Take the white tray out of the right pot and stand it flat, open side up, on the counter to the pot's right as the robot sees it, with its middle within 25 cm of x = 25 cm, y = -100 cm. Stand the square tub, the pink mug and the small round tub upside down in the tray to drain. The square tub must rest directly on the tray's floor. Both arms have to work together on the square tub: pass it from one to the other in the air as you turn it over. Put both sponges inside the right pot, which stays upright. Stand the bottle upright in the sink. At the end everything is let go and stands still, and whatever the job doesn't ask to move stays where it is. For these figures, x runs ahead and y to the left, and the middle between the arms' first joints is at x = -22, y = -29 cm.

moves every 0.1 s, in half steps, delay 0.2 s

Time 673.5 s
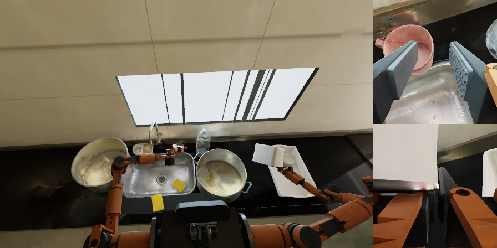C549 R650772390456533584587539530003e688674293 L481792437519579558595500469035e399703354

R613542484508520466498
R617542484508520466498
R609544484506518468498
R597548481504516470498
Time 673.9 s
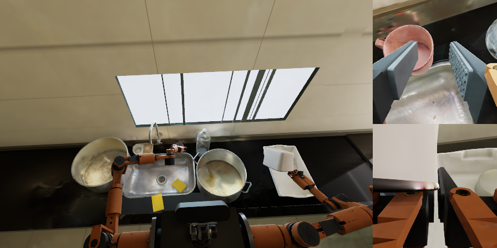C549 R675781388478535591598511519003e690679288 L481792437519579558595500469035e399703354

R573548484503512478498
R549542491503508484498
R524540493500504492498
R508542494
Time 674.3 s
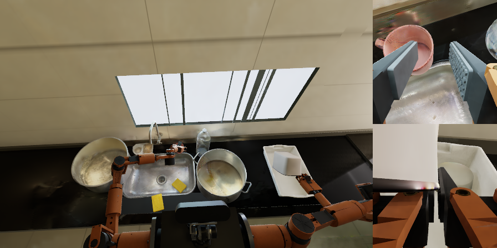C549 R692790386493534594599492510003e689685294 L481792437519579558595500469035e399703354

R502536498
R498532500
R498524500
R498516498
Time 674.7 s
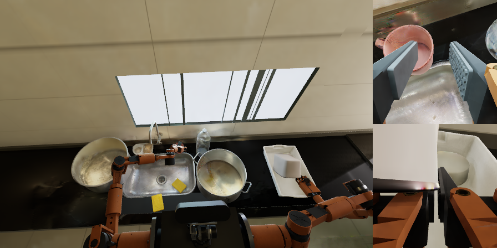C549 R693797386494534594599492509003e688692300 L481792437519579558595500469035e399703354

R500508500
hold
hold
hold
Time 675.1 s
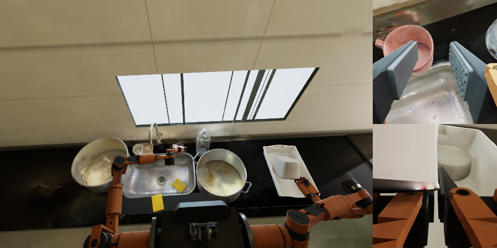C549 R693799385494534594599492509003e687694302 L481792437519579558595500469035e400703354

hold
R498500500500500500540 L502510508
R496500500500500500540 L501520516
R494500500500500500540 L503534520
R492500500500500498540 L507546522
R492500500500500498531 L505548522
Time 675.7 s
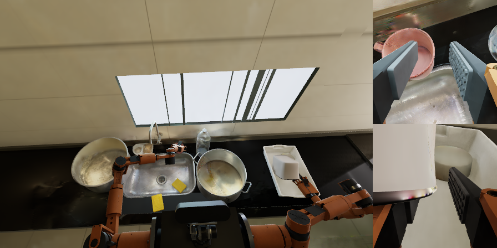C549 R692799385494534594599493509041e687695302 L481795440519579559595500469035e402706354

R492500500500500500519 L507546516
R494500500500500500507 L505532510
R496500500 L506522504
L502510502
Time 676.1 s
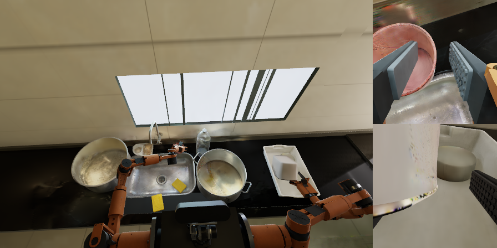C549 R690799385494534594599492509071e687695302 L482804444519579558595500469035e406711354

hold
hold
hold
R498508492496502502500 L500502500500500500465
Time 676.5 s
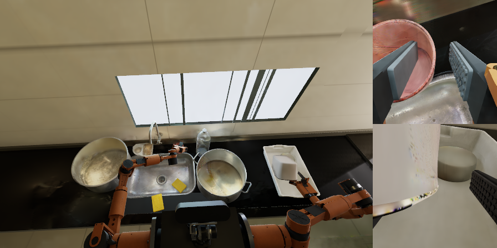C549 R690799385494534594599492509071e687694302 L482805445519579558595500469035e408712354

R499516486492504504500 L500502500500500500465
R501524476486506507500 L500500500500500500476
R502530468481508509500 L500500500500500500493
R502530464478508507500 L500500500500500500493
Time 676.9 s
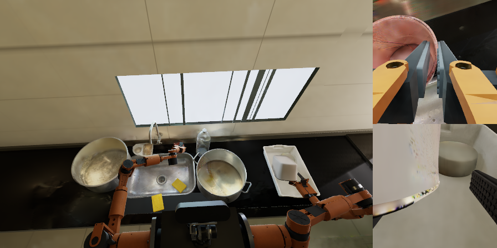C549 R690802383496540592600496506071e688692300 L483806444519579558595500469007e408712354

R500530462472506504500 L500500500500500500493
R502524460468504502500
R502518460466502500500
R502514466466500500500 L498484496
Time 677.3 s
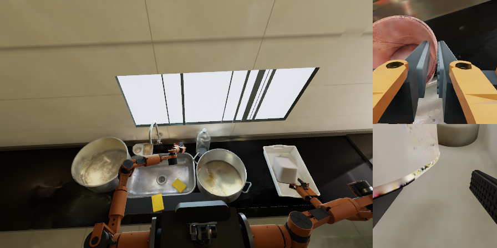C549 R690809374498558581600500502071e689685294 L483806444519579558595500469007e407711354

R502508472468500498500 L498466494
R502504472468498496500 L501442490498500496493
R502504472468500498500 L499424486496498494493
R504504468472498496500 L511410475489492477493
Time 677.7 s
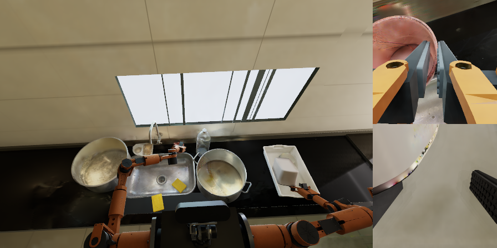C549 R691813364499578562600501501071e689675289 L483799443520579558595499469007e404708354

R500500472476496499500 L522402467482488463493
R498486472480496499500e461446584 L532400456471484446493
R498470472484498499500 L541398450464478434493
R499440478488500499500 L545392448462476428493
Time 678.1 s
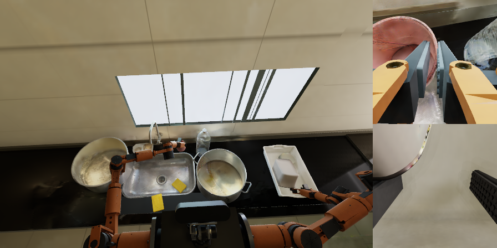C549 R691812358499588547600500502071e683663303 L487779435537579549593469480007e393701353

R501418484490498499500 L547394447460476428493
R498400492490498499500 L553402449458476428493
R496392496490498497500 L561408453456478427493
R477404511496494500500 L576430462454480429493
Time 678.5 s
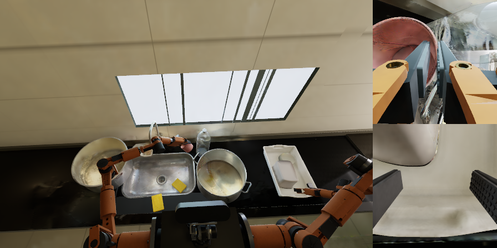C549 R691797353499592539600501501071e671647315 L499756424569563537563424512007e381705349

R459422518498492504500 L592444471450482431493
R430444534501490510500 L602460476450486435493
R411460547505488512500 L603468482451488439493
R401472553507488512500 L579480486462492454493
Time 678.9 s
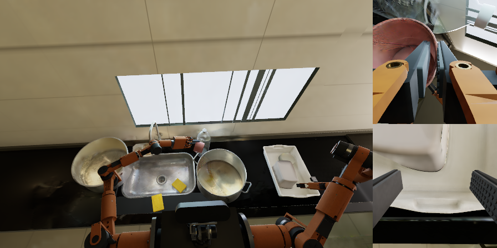C549 R682780357494593537600504506071e656633322 L518742417590532530515414548007e381719345

R395476556509488513500 L559488489472494468493
R391478556509488515500 L532496494485496485493
R393480556509488515500 L506500498
R393480556509488515500e490492499
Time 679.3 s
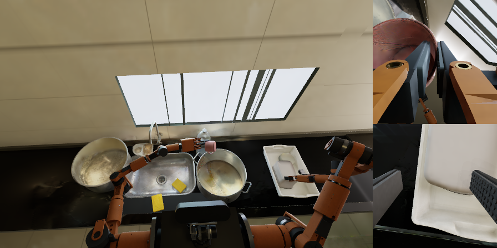C549 R660775368481589541598514515071e650629324 L531740415594516529492426567007e390731344

R393478554509488515500e490496501
R389478556509486515500
R391480556509488515500
R391480550509486515500
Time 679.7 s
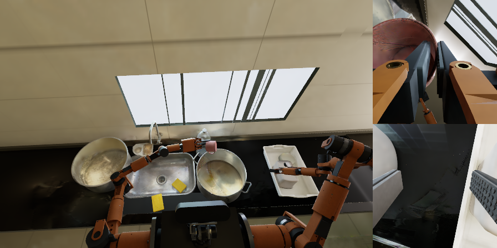C549 R636770380467583545594523526071e647628325 L531740415594516530492426567007e391731344

R391478548509484517500
R388476540511482519500
R386476530513478521500e518526509
R381474521513472525500e525536513
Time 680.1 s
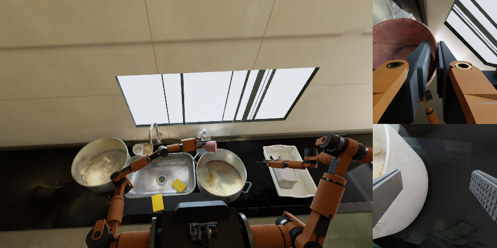C549 R612765391452574546587532539071e645630329 L531740415594516530492426567007e391731344

R381474513515470525500
R379472511515468527500
R381474509515470527500
R379474509515470527500
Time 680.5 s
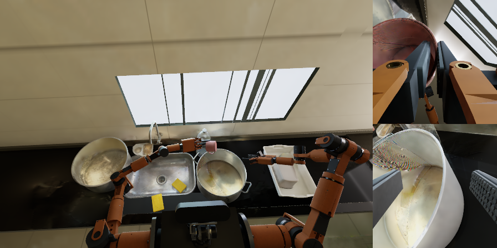C549 R586758395429558540568542560071e648638334 L531740415594516530492426567007e391731344

R377472509515468527500
R387476510515470525500
R399480508513474523500e479562545
R424486506509480517500e482548533
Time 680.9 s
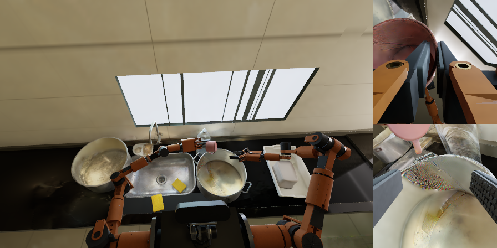C549 R560752398412538528544545578071e645650343 L531740415594516530492426567007e391731344

R446490505505486512500
R472494500502492506500
R494500498
hold
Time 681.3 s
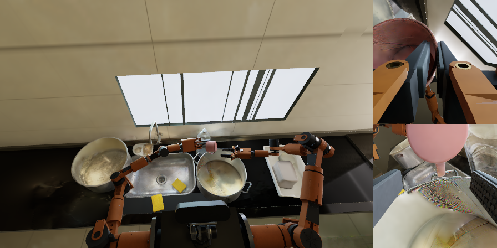C549 R547750398406528519530545584071e642658349 L531740415594516530492426567007e391731344

hold
hold
R492506506508496496473
R485514511512494495473
R471518514512494495479
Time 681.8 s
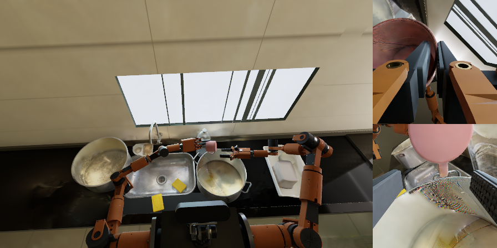C549 R547750399406528518529542586065e640659351 L531740415594516530492426567007e391731344

R459522516514494495500
R453520513508496496500
R453518509
R464512506
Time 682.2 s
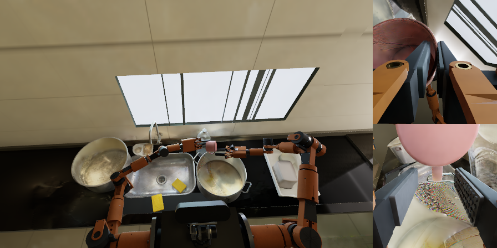C549 R540754402406530517527533590041e636661354 L531740415594516530492426567007e391731344

R476510505
R488504503
hold
hold
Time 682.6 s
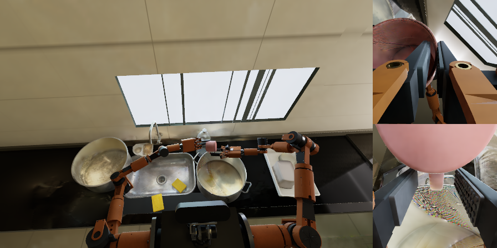C549 R534756403406530517527534590041e633663356 L531740415594516530492426567007e391731344

hold
R500500500502500500460
R500500500502500500460
R500500500500500500470
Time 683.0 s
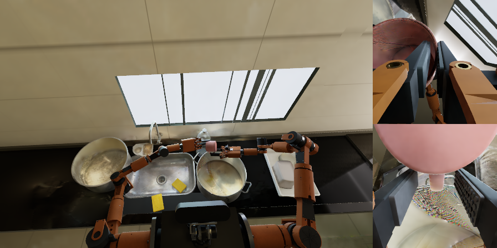C549 R534756403406530517527533591030e633664356 L531740415594516530492426567007e391731344

R500500500500500500489
R500500500500500500493
R500500500500500500493
R500500500500500500493
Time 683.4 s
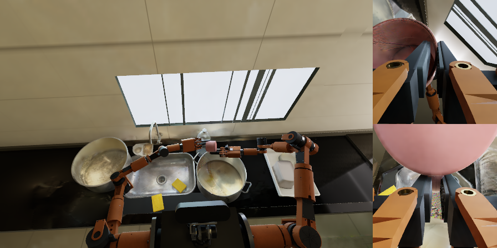C549 R534756403406530517527532591007e632664356 L531740415594516530492426567007e391731344

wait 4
L500500502500500500540
L500500500500500500540
L500500500500500500540
L500500500502500500540
L502500500500502500526
L500500500500500500515
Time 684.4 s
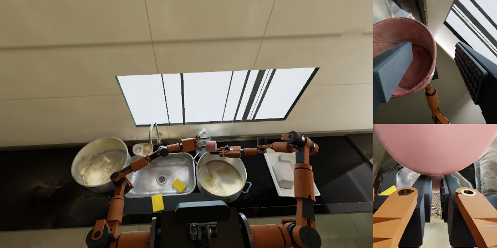C549 R534756403406530517527533591007e632664356 L531739415594516530491426566056e391731344

hold
hold
hold
hold
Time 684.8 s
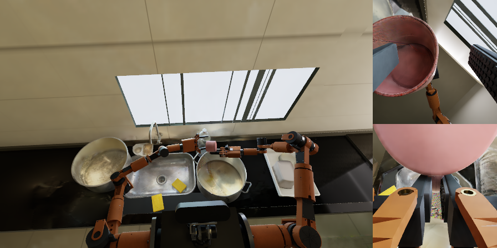C549 R534756403406530517527533591007e632664356 L531739415594515530491425566071e391731344

L488502499
L478504499
L460506496
L448508495
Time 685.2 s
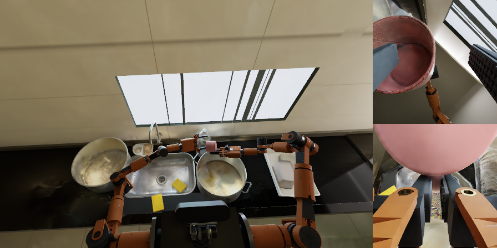C549 R534756403406530517527533591007e633664356 L528739415594515530491425566071e388732343

R522502501496502498493 L440524491498502508500
R542504502492506494493 L437538484497504516500
R572506504487510489493 L431558478497506526500
R590504507483512485493 L432574470496510534500
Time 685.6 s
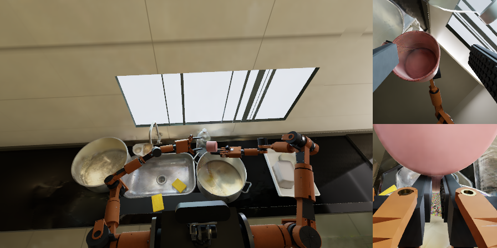C549 R538757403407533518530535589007e634661355 L516744413594521528496426567071e380731340

R608506508479514483493 L432586466496510540500
R618506509477516483493 L432594462496510544500
R620506507479516481493 L434594462496510544500
R618506507479516481493 L436594462496510544500
